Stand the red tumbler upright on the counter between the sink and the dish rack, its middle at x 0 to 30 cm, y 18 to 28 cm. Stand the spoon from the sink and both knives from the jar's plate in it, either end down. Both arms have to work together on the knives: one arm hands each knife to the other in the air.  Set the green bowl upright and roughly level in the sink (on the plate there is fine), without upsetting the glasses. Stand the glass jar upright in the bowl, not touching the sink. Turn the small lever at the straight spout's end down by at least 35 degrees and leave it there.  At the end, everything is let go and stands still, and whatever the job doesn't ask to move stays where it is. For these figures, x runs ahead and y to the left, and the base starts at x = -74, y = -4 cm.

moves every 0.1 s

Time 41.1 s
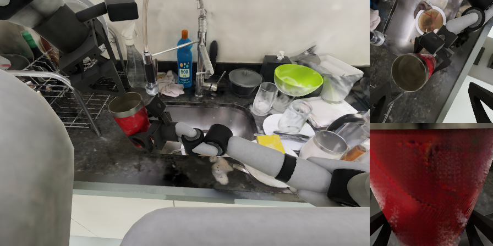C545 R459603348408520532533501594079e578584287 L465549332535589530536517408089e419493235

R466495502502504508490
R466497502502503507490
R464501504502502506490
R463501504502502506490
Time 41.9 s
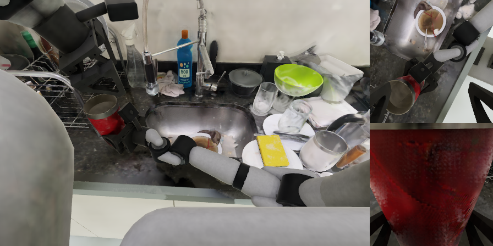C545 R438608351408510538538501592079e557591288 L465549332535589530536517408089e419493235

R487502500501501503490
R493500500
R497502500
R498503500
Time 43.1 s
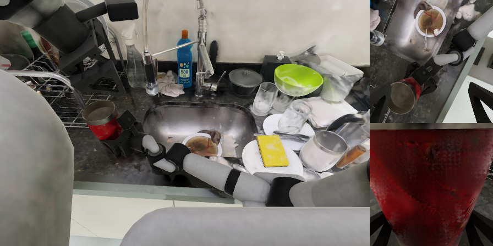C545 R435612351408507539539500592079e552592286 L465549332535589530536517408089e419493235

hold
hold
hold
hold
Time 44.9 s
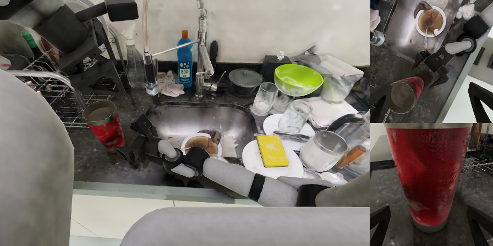C545 R448612346408510538539501592089e565593283 L465549332535589530536517408089e419493235

R534489490500499494500 Le497506500
R526501496500500494500 Le496507500
R526501496499500492500 L501495501
R529494494498499490500 L499493503
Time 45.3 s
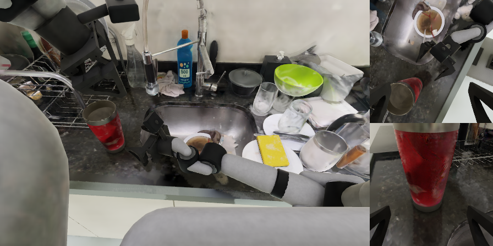C545 R459609342409518536537499593089e578587283 L466550331536589529536516408089e418494236

R535485496500499490500
R526495501500501492500
R526497500499500492500
R531493498499500490500
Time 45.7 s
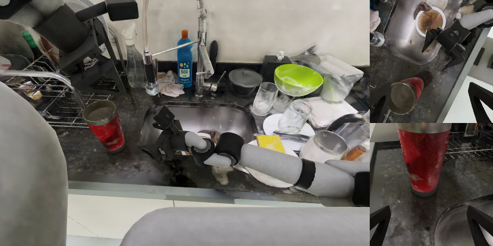C545 R470605341411528535535496593089e588579284 L465549332535589530536517408089e418495235

R537488497500499488500
R526493500500500492500
R526494501500500492500 Le498506500
R532491500499500490500 Le498506500
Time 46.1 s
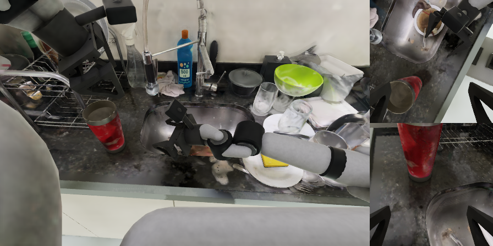C545 R481602340415539534534492594089e597569284 L464551331535589529537515408089e418496235

R538488499499499489500 L503494501
R526491502500500492500 L503493501
R526493502500500492496
R531491502499499491500
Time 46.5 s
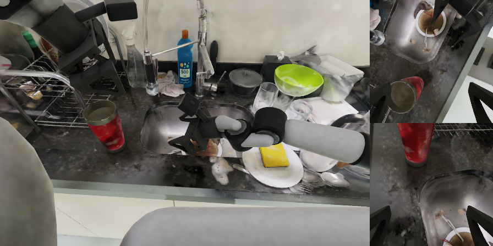C545 R492598340419549533531489594087e605558282 L465549332535589530536517408089e418496236

R537488503499499489500
R527491506500501492500
R523491503499500493494e508467496 L502513507499500501491
R529490504499499491494e508460494 L504526514498500502491
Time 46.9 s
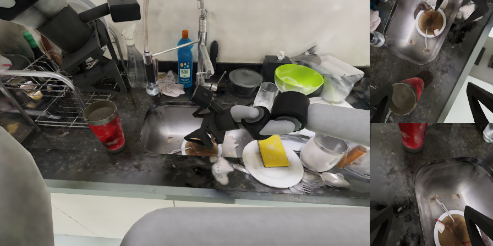C545 R503595341425558531529487595081e609547280 L466551333534589530535518408082e417497238

R537486508500499489500 L506535517497500502495
R527490508501500493500 L504528510497500500500
R526492506500500493493 L504526511497500500489e501506520
R529489505499499491493 L504529515497500501489e502507525
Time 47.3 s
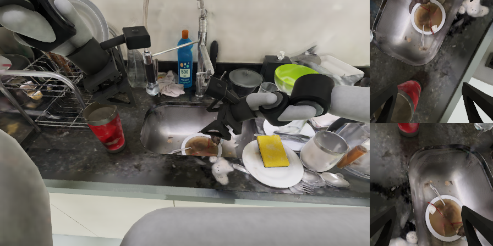C545 R514592343431566529526485595074e612535277 L466566337534591524537510408071e415501248

R536487507499500489500e503463487 L511525520500502502495
R525487508500500493500e500470491 L511509517503503502500
R526490506500500493494 L505521513499501501490
R530490506499500492494 L503531515497500501490
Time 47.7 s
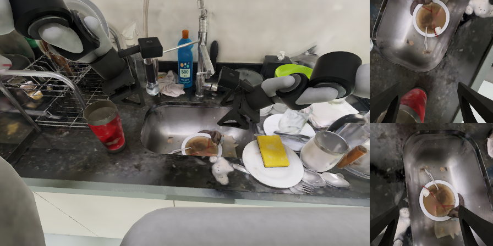C545 R523587345437573528523482596069e613525273 L470570343533591525533513407064e416504257

R537489507499500490500 L505537516497500502494
R527489508501501492500 L506526510
R527490508500501492493 L505527509497500501490
R531490506499500491493 L504531513497500501490
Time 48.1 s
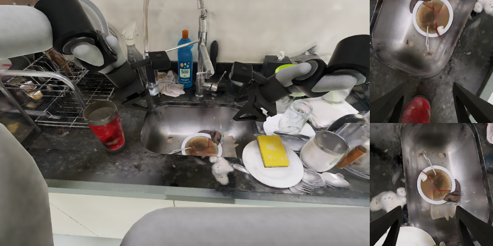C545 R535584347446580525519482597060e613519269 L473582350531592522533512406050e416511268

R539485510500500490500e498478487 L505538514496500501494
R528488508501501493500e497483490 L505528507497500501500
R526490506500501493494 L504529506497500501494
R528489505499499492494 L503533509497500502494
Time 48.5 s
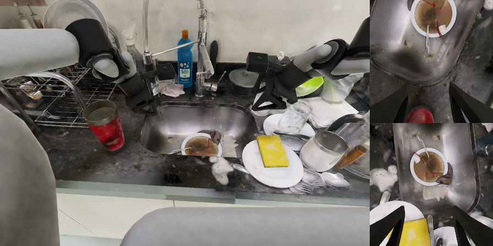C545 R547580350455586525516481597054e613513265 L474592355530593520532509406042e418517276

R535488507499499490500 L503540510497500502500
R527488508501501493500 L504529504
R524490509501501494494 L503529504498500500500
R529494509499500493494 L502533507498500501500
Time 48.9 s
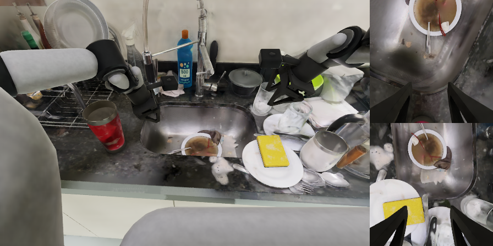C545 R556578352463590523514480597049e613511263 L475602358529594517532508406040e419523281

R537491513500500492500 L503541507497500501500
R524491509501500495500 L505529502
R523495509500500495500 L505529501
R527498512499500495500 L503533505499501501500
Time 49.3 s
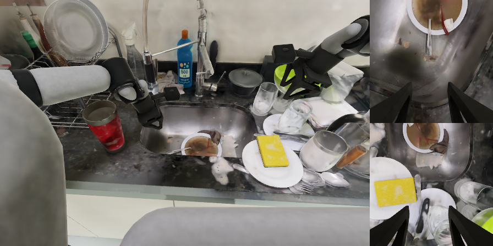C545 R569576356472593523511480597045e613510263 L475615362527595516533506406040e422531287

R534497517500500494500 L503541505497501501500
R522499511500500496500 L505530500
R518502511500500497500 L505529499
R524504514499499496500 L503534504498501500500
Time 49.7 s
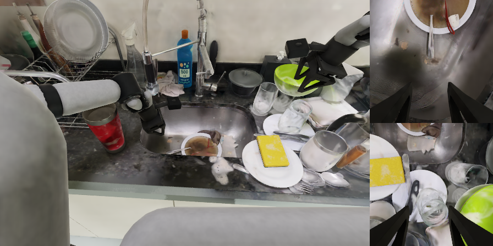C545 R580575362479595524510478597045e613510264 L476627364526596514532505405040e425539291

R530504517499500495500 L503539504
R521503512499500497500 L506529500497501500500
R513504509500499498500 L506523499
R513503509500499498500 L504521502
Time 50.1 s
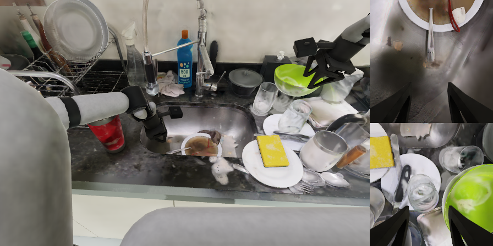C545 R589576367483596523508478597045e612512267 L476638365525596511531503405040e429546294

R515503509499500498500 L503522501
R512502507 L503518501499500500500
R508502506500500499500 L503513501
R506502505 L503510501
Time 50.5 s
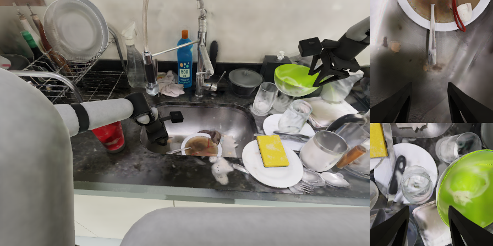C545 R595577370486596523508478597045e612514269 L477644366524596510531502405040e431549295

R505501504500499499500 L502509500
R504501503 L502508499499501500500
R504501503499500499500 L502508499
R504501503 L503508499
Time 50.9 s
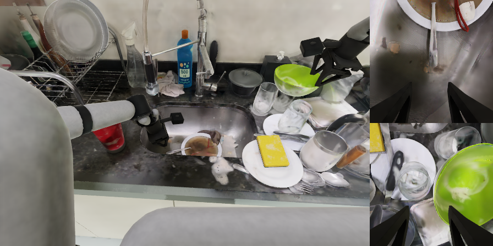C545 R597577371487597522507478597045e612515270 L477646367524597510530502405040e433551296

R503501503 L502509499
R503501502 L502507499
L502504499
L502503499
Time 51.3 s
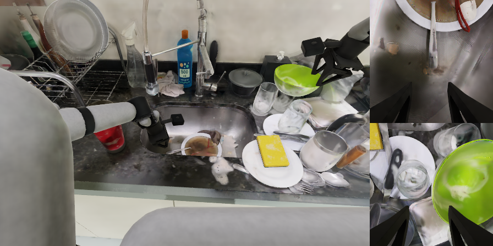C545 R598577372487597522507479597045e612515271 L477648367524597510530502405040e433552296

L501503499
L501503498
L500502498
hold
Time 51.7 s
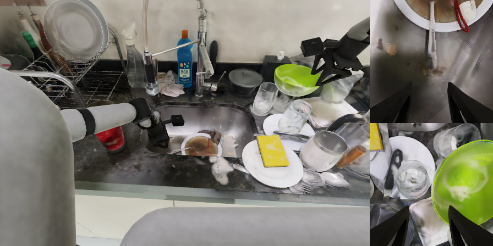C545 R598577372487597522507479597045e612515271 L477649366524597509530502405040e434553296

hold
hold
R501503503500500499487 L503514500
R501508505500500499487 L507528500499499500500
R500511506500500500493 L512536497
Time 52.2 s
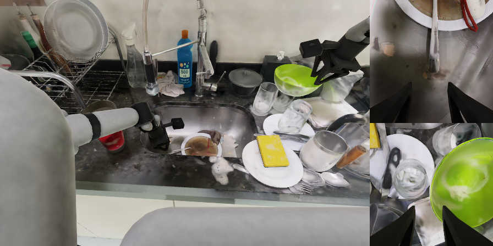C545 R598579373488597522507479598031e612516272 L478656367524597509531501405040e437557297

R498517506 L515534498
R497522506 L513530502
R495525507 L509520502
R496526506 L507512500
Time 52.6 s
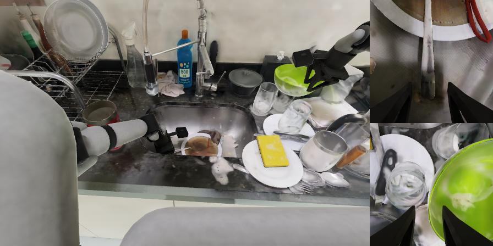C545 R597588375488597522507479597031e611520275 L482667366524597508531500405040e443564298

R497519504 L504503502
R497512502 L501500503
R499504502501500500469 L500499502501500500460
R500501501501500500469 L500499502501500500460
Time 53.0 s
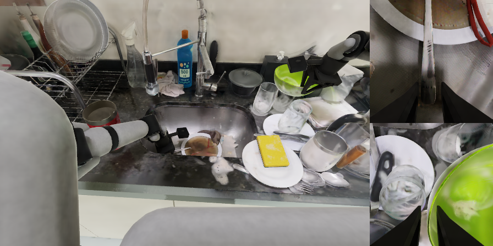C545 R596592376487597522507479597012e611523277 L482667367525597508531500405020e444565299

R501501500500500500483 L500499501501500500475
L500499501501500500486
L500499500500500500486
L500499500500500500486
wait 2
R500491500 L500485500
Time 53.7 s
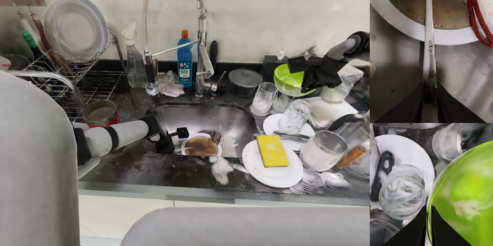C545 R597592376487597522507479597005e611523277 L482667367525597508531500405015e444565299

R500482500 L500472500
R500477500 L499463502
R500472501 L493460505
R499480501 L494474504
